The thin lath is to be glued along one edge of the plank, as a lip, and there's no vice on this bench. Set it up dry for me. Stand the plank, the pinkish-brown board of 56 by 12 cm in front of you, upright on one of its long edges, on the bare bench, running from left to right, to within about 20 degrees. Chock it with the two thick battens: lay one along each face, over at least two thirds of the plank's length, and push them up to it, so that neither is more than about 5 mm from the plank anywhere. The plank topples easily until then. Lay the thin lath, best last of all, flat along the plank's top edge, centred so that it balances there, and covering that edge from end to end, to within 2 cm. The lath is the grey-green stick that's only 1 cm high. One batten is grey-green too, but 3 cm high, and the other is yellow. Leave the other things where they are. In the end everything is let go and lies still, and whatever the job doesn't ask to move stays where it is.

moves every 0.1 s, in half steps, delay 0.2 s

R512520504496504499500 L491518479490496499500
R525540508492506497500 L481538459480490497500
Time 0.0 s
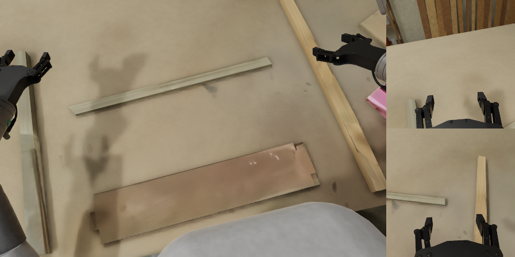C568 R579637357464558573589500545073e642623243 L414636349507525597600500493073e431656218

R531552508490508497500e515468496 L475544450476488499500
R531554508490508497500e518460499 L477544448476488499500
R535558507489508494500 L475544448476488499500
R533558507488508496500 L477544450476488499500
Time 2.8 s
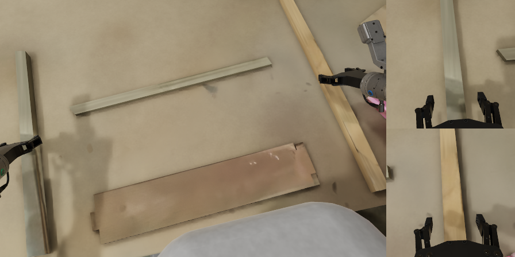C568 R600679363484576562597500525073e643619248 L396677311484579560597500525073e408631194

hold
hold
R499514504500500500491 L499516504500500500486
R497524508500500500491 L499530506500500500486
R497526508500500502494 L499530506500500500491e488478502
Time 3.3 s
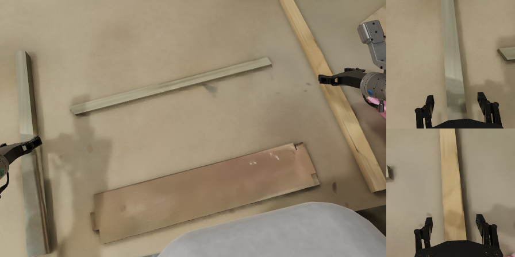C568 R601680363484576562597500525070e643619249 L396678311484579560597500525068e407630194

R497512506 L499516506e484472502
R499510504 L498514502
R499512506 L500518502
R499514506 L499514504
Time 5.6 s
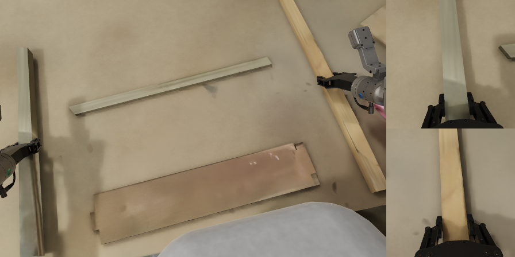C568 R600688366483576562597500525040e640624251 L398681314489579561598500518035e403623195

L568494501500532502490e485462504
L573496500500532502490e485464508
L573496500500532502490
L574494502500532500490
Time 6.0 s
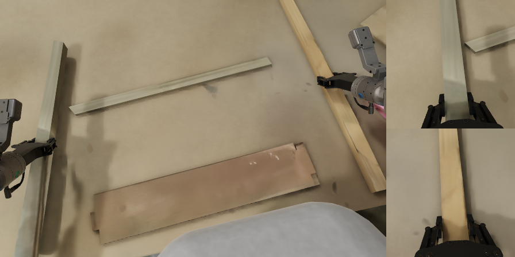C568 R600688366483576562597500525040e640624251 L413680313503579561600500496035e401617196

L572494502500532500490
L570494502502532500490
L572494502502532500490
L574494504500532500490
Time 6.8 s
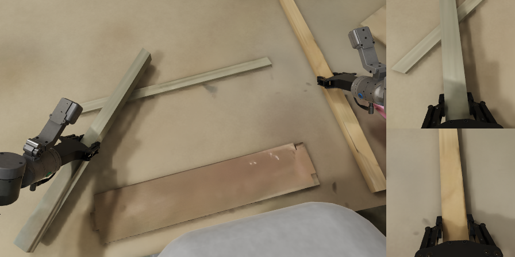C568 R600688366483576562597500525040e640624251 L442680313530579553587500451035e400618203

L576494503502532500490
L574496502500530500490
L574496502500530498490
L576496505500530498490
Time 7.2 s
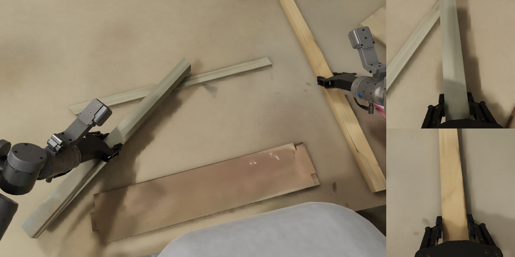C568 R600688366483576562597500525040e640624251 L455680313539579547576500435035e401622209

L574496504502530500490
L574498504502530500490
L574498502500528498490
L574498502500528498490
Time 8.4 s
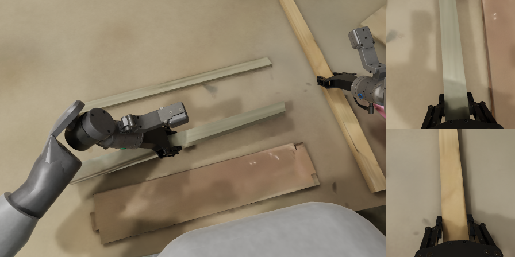C568 R600688366483576562597500525040e640624251 L497681313559579517527500404035e411630237

L514508502
L512514502
L512516500
L510516499
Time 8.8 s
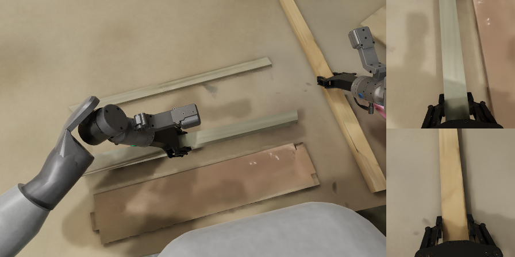C568 R600688366483576562597500525040e640624251 L500683313559579515523501403035e413631240

L508514499
L510512499
L510512499500502498490
L508512499
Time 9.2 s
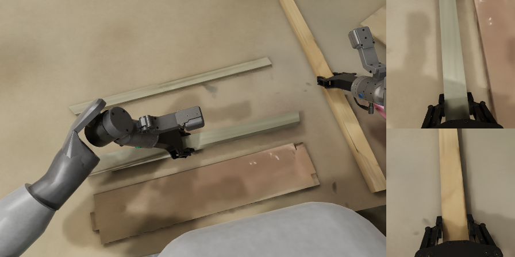C568 R600688366483576562597500525040e640624251 L503686313559579515523501403035e414633241

L504508499
hold
hold
hold
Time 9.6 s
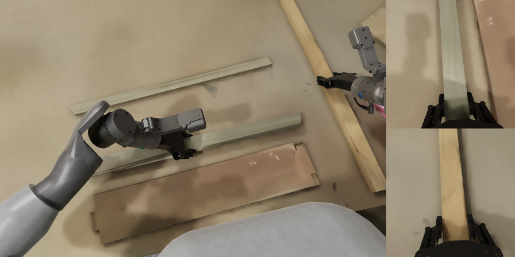C568 R600688366483576562597500525040e641623251 L503687313560579515523501403035e415634241

hold
R500472500500498500490 L502500500498500500529
R498444500 L500500500498500500529
R483436504502490498490 L500498500500500500524
R467448502504484499490 L498500500500500502507
R446470496502478500490 L486474498
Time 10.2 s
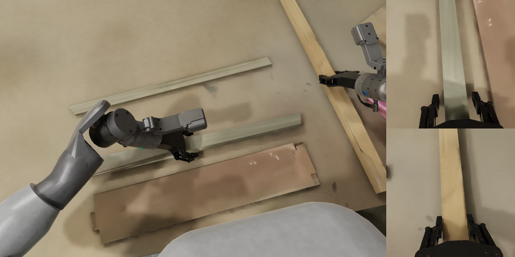C568 R598681364482577561596501528040e642621251 L504687313560578514522500403061e415633241

R434482493502472500490 L473448494
R426488492502470500490 L465442493
R428486492504472501490 L463452489
R426486492502472500490 L459472476499500504500
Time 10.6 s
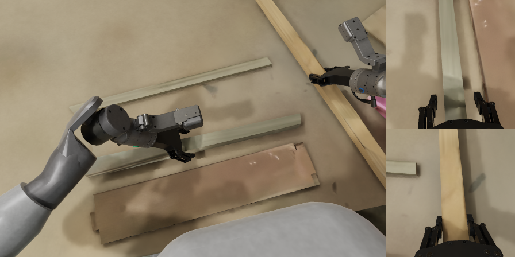C568 R586678362471577556589500546040e642619254 L500680312560579514522500402062e412630240

R424488491502470502490 L454488469499498508500
R424486493504470503490 L453498463499498508500
R428488494504472501490 L455502459497500506500
R426488492502472502490 L455504457497500506500
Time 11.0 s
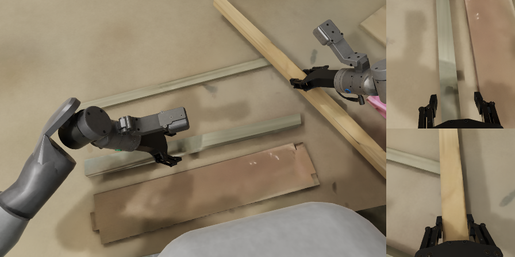C568 R571678359459577549577500564040e640620258 L491676306557581514523501403062e406625234

R427488490502470502490 L453502457499498508500
R429488488502470500490 L453502457497498508500
R427488488502470502490 L455502457497498508500
R425488487502468502490 L453504459497500508500
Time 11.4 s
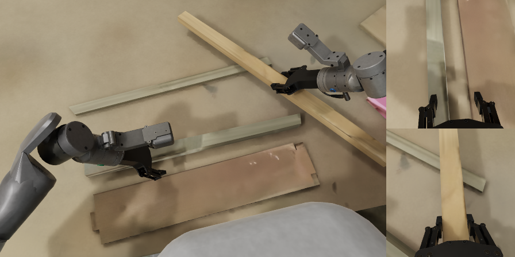C568 R557677355450578539562500579040e636621264 L482676298553584513523500403062e401619224

R427490488504468503490 L453504457499500506500
R427488486504468503490 L453504457499498506500
R430490484502468500490 L453504457497498508500
R428490484502466500490 L453502459497498508500
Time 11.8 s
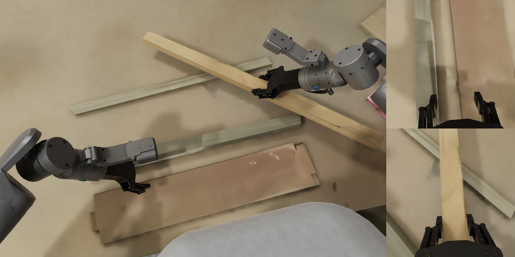C568 R543677351442577526542501591040e631622272 L472677290549586513524501403062e398612215

R428490482502466502490 L453502457497500508500
R428490482502466502490 L453504457497500508500
R430492482502466502490 L453504457497498508500
R428492480502466502490 L453504459497498508500
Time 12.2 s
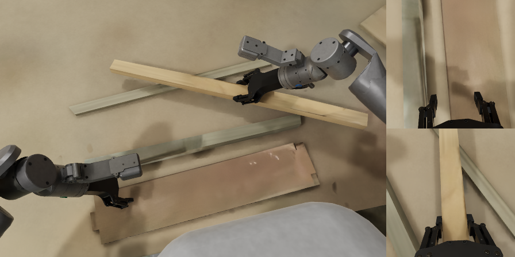C568 R530677347438577513522501598040e625623279 L464677283545589511524500403062e396604207

R428492480502466500490 L453504457497498508500
R430494478502468500490 L453504457497498508500
R430494478502470502490 L453504457497498508500
R433502476502474502490 L459508462497500508500
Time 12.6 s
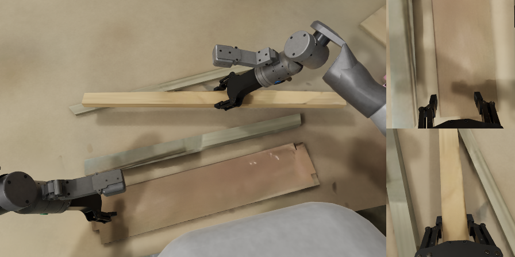C568 R515677341436577496495501600040e615623288 L454677274539591511525501403062e397593198

R435508475502480500490 L464510467497500510500
R462504485500490500490 L479508479497500506500
R468506485500494500490 L486508486497500504500
R468510485502496500490e482496510 L486510488497500506500
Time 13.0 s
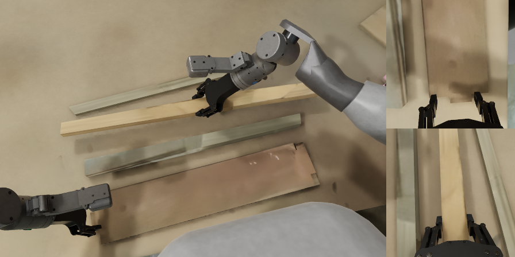C568 R503678335437576487481501598040e606624292 L447678268535593510525501403062e398585193

R462510481502494502490e481496509 L486510488497498506500
R477504489 L489508490
R486508496 L491508491497500504500
R490514497 L491508493
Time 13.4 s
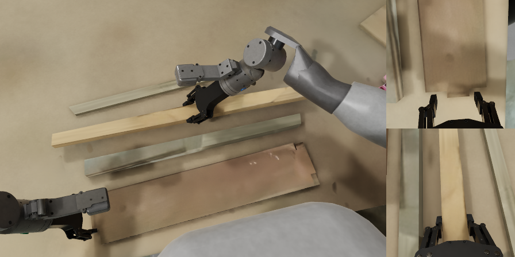C568 R498681332437576486478500598040e603625293 L445680266532594509526500403062e399584192

R493518495 L493506493499500504500
R494514497 L493506493
R494512499 L495506493497500504500
R494512499 L495506495
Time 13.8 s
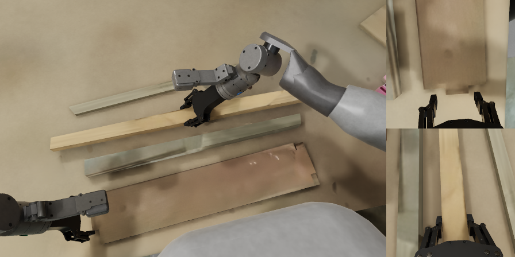C568 R497684332437576486478500598040e602626293 L443681266530595509526501403062e399583192

R494512497 L497504495
R494508497 L497504495
R496502499 L496504497
R496498501 L496502497
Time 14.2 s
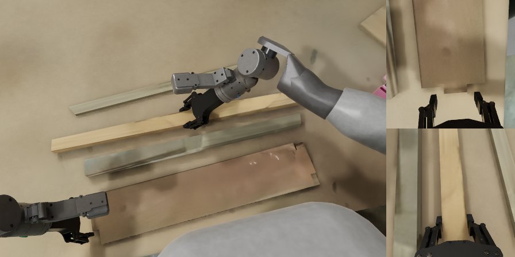C568 R496687331437576486478500598040e602627293 L443682265529595508525500403062e399583192

R498498502
R498496502
R498496502
R498498502
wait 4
R500504500 L500508500499500504500
R500510500 L502514500499500508500
R500508500498498500514 L508514499499500506500
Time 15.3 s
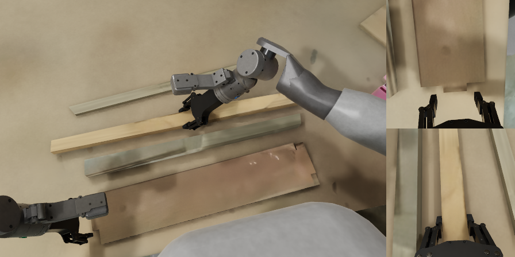C568 R496687331437576486478500598040e601627293 L441682264527596507526500403062e399584192

R500506498498498500513 L508514501499500506500
R500502498500500498511 L506514501497500506500
R502504498 L510514501497502504500
R510476499 L508512501
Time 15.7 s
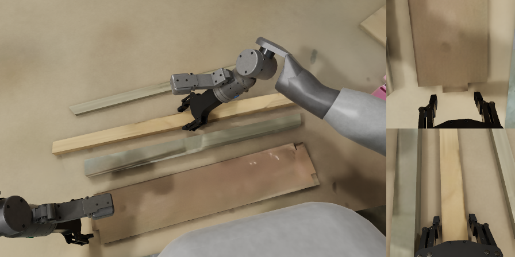C568 R495687332437576485477500597051e601627293 L442686264522597506526500404062e398586194

R518448501 L506510501500500502500
R514454502 L502506502
R517462492508500503500 L504506501
R527460480513498506500 L504510501
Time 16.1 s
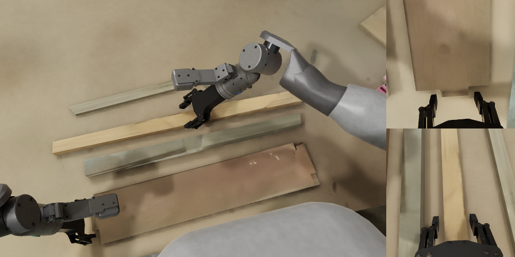C568 R497680332437576486477499597052e605625293 L442688264520598505526500403062e397589196

R537470465523498511500 L504512501
R539484453530498514500 L502510500
R545496440530496514500 L502506502500500500460
R543496437532496515500 L502502502500500500460
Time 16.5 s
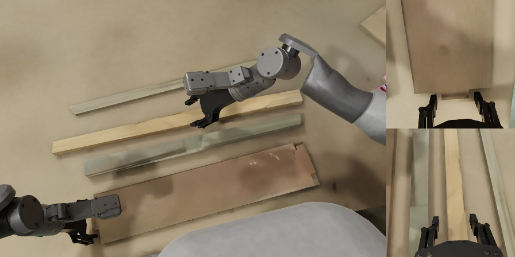C568 R503673327431572498477481596052e617623286 L442690264520598505526500403062e397590196

R545498438532498515500 L502500500500500500460
R543496435530496516500 L502500500500500500460
R546498434530496514500 L502500500500500500460
R546500434530498514500 L502500500500500500460
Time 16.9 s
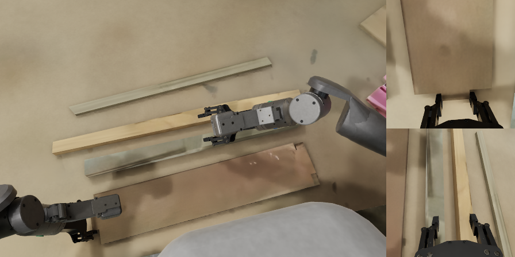C568 R510670318423563512479457588052e632620273 L442690264520598505526500403045e397591196

R544504429530498514500
R542506427529496512500
R528510447513498506500
R527508451513498506500 L506490501496500499490
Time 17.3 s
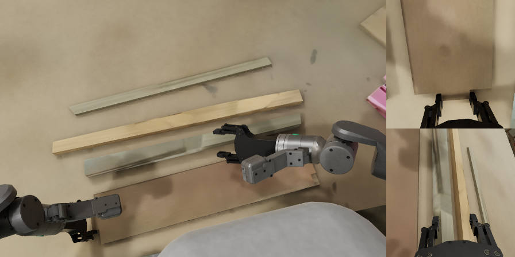C568 R519668305415546526485431571052e644608259 L442690264520598505526500403045e397591197

R532500444527498512500 L508482503490500499490
R527508451513498506500 L507484507494500499490
R528510447511498506500 L509482511496500499490
R532498444527498512500 L509476507492500501490
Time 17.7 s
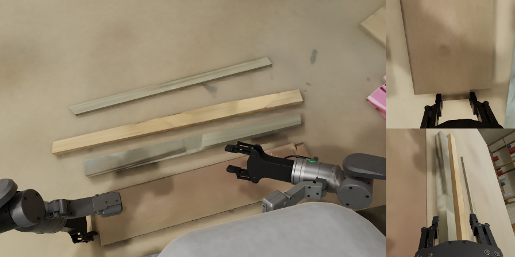C568 R523667297412537530488422561052e647601254 L443689264520598501526495404045e397593198

R527510449513498508500 L507482511
R529510452513500508500 L509482511494502499490
R534502444527500512500 L509478507490500499490
R529512454513500506500 L509482511
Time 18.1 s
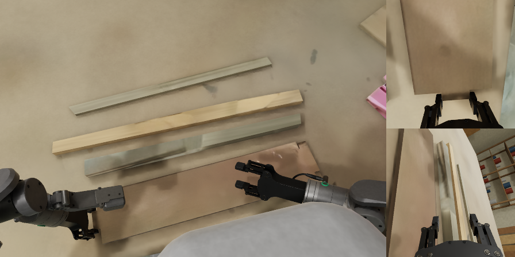C568 R528665287409523534495411546052e648597251 L444685264519598494526489404045e396598201

R525518453508500503492 L510480512496500499490
R528512443515498506492 L515476510490500501490
R526528433508500503495 L522474515490500499490
R519536434 L524474517492502499490
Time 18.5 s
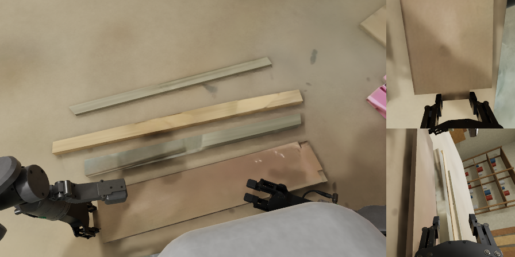C568 R533666278407514535500406535047e648597251 L446682264520597488527483405045e396602205

R510524459 L512482514
R504510484 L516484514496500501490
L529480512492500501490
L532478517492502501490
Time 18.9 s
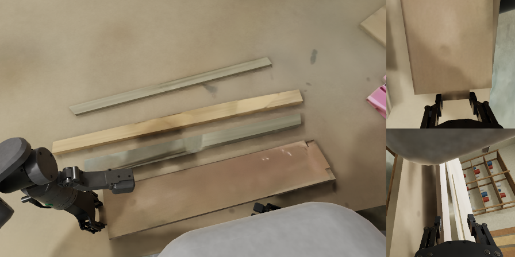C568 R536671269407513536500406534045e648600250 L451678266521596481527476407045e396599215

L528482516494500501490
L524484514
L513490508498500500490
L511492506
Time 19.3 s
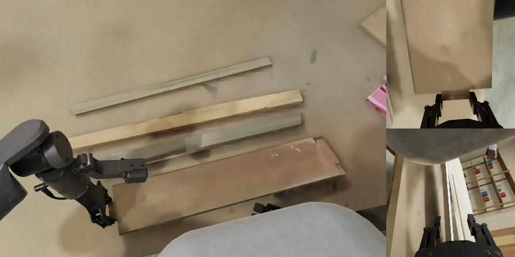C568 R536671268408513536500406534045e648600250 L457675269520595477527472408045e396597224

L513492506496500499490e505476523
L515490506e506472527
L509490509498502502490
L511492508
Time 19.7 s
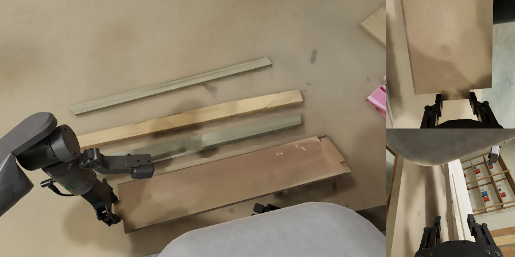C568 R536671268408513536500406534045e648600250 L460674269521594474527469409045e397595228

L513492506498500500490
L510492503
L504494503e503478508
L502496502e501478504
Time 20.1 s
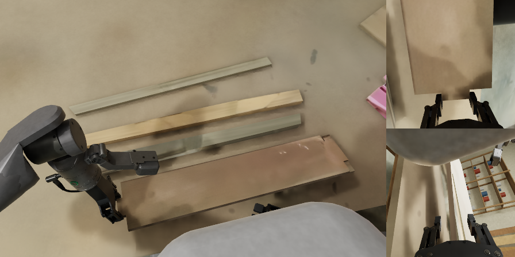C568 R536671268408513536500406534045e648600250 L462673270520594473527468409045e398593232

L497496504
hold
hold
hold
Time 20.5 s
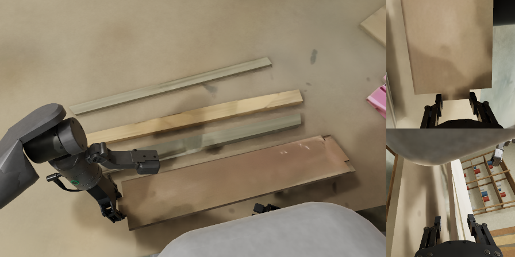C568 R536671268408513536500406534045e648599250 L462672271520594473527468409045e399591232

hold
R498506512500500500492
R494510525500500500492
R493512533502500500495
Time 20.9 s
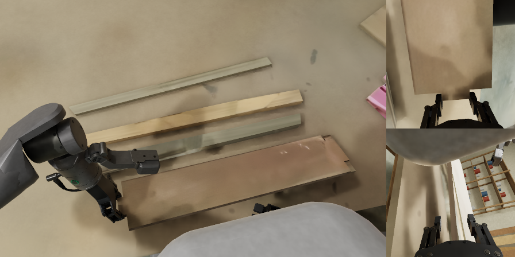C568 R536671269408513536500406534042e648600250 L462672270520594473527468409045e399590232

R493512535
R494512531
R492508527
R495506523
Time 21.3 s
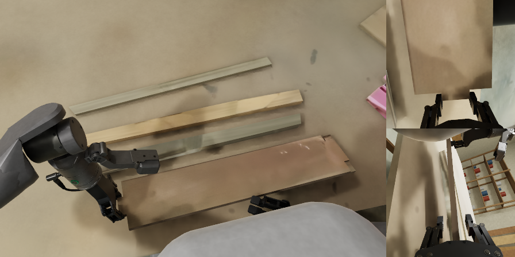C568 R535673274408513536500406534037e648602250 L462672271520594473527468409045e399590232

R496504514
R496504512
R496506514
R498506518
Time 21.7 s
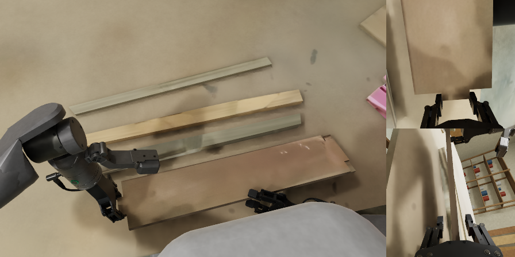C568 R534674277408512536500406533037e647604251 L462672271520594473527468409045e399590232

R498506518
R496504516
R497502510500500500463
R499500504500500500463
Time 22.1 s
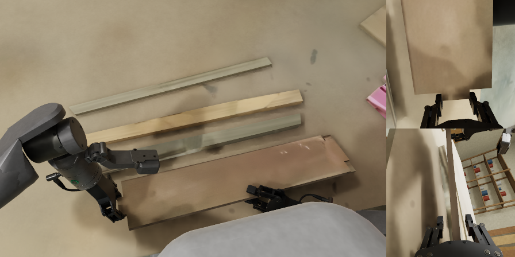C568 R534675280408512536500406533037e647605251 L462672271520594473527468409045e399590232

R500502502500500498477
R500502502500500500490
R500502502500500500490
R500502502500500500490
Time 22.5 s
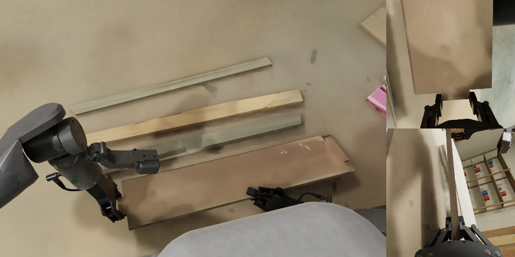C568 R533675281408512536500406533011e647605251 L462672271520594473527468409045e399590232

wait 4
L500500500498500500523
L500500500498500500523
L500500500500500500519
R498496502 L498502502502500500505
R498496502
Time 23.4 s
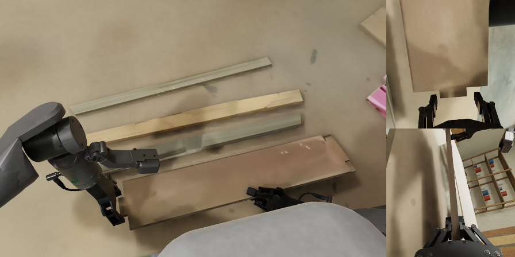C568 R534676281408513536500406534011e647606251 L462672270520594472527467409064e399590233

R498496500
R498496500
R498496500
hold
L485476506
L472452510
R498492502503500496490 L472454530506498499464
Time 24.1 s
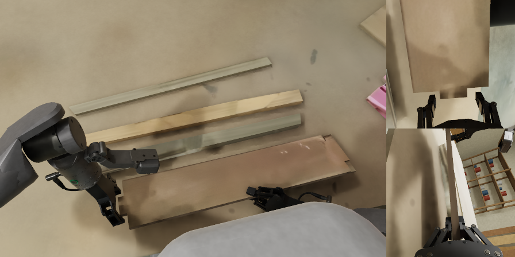C568 R533676281408513536500406534011e647605251 L461671270520594472526467409067e398589232

R496486501503502492490 L478466543510500497464
R495484503501502492490 L488482557513500494476
R495482503501502492490 L497494568517500492493
R494482513499502492490 L500498573517500492500e506486517
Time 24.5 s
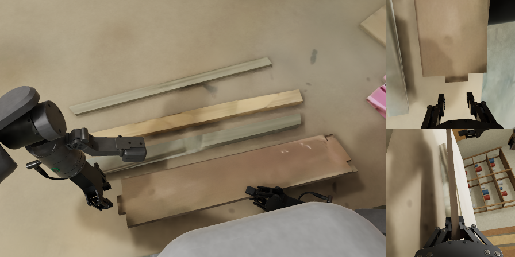C568 R533674281408516537497406533011e647603251 L457664278523595478526472407032e398585230

R491482519495502493490 L500500571516500490500e508482517
R489478533493502495490 L496500572517500492500
R486478540491500495490 L498500570517498492500
R485476550487500494490 L502502569517500492500
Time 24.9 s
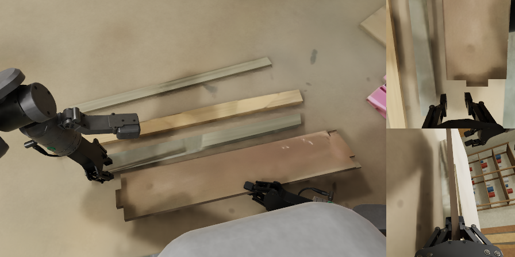C568 R531671285410522538493408537011e648599251 L457664294529595491524483404031e399584233

R482476554484500496490 L502502569515500492500
R480472556482498496490 L507504566514500490500
R478472556480498495490 L509506564514500490500
R474468555478498495490 L516508559509500491500
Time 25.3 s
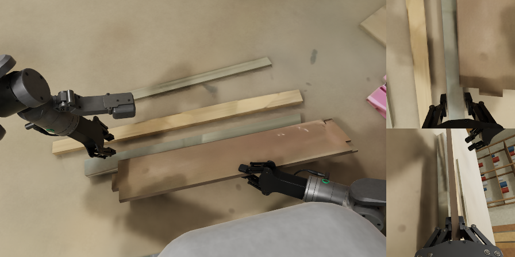C568 R528668294411532534489414550011e648598252 L457664308535594502523494403031e401585237

R472470553475500494490 L520510557507500491500
R473470551475500494490 L525512554505500491470
R473472549475500494490 L528516548503498490470
R471472546473500494490 L536518545499498490483
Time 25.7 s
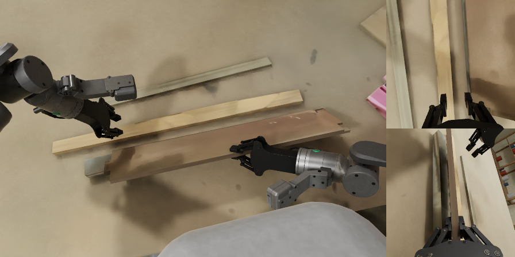C568 R523663303413541527485425565011e647600255 L460665319540591508523498403025e403587242

R470472544471500492490 L539520542497500490500
R470474538471500492490 L545522541495500491500
R469474536473500494490 L547524537493498491500
R469480532471500494490e461550545 L556524532491500489500
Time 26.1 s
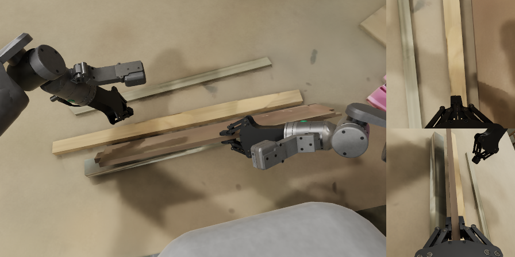C568 R517659311416552515481446582011e642609263 L468669329547588508523496403000e408590252

R468482530469500494490e455548548 L558526530491500489500
R468482528468500496490 L561528527489500490500
R468484528469500494490 L561530525487500490500
R481490520482502496490 L538518515493500493500
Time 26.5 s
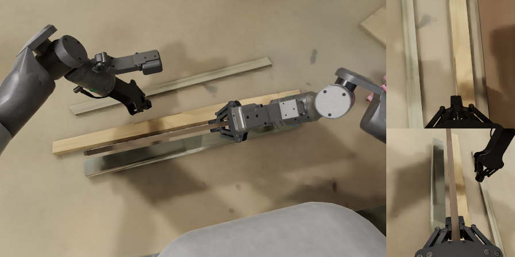C568 R511656315419558501478468592011e634617272 L479674335553585503523488403000e416594261

R484492516486500498490 L533516513493498495500
R484498512478500495490 L536516517491498493500
R480496515478500495490 L542518514491500493500
R488496510488500498490 L523512509
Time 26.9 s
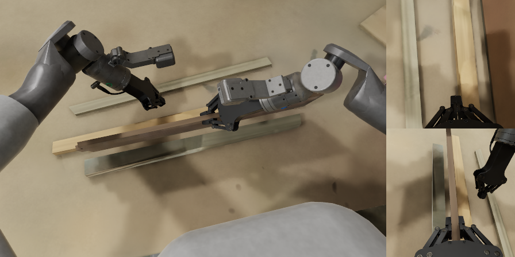C568 R507655318421560494478480596011e628619279 L486677338557582499523482404000e422598267

R493498507490500499490 L519508507496500497500
R493500505488500496490 L521508507497500495500
R491498507488500498490 L525508508497500495500
R491498505490500499490 L519508507
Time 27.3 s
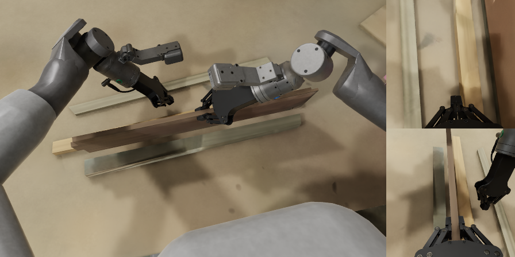C568 R505655320422561489478490597011e623620283 L491679341559581496523478405000e428600271

R493500505492500499490 L518506504496500497500
R495498503492498499490 L516506504
R495498503492500497490 L516506504497500495500
R495498503492500497490 L518506504
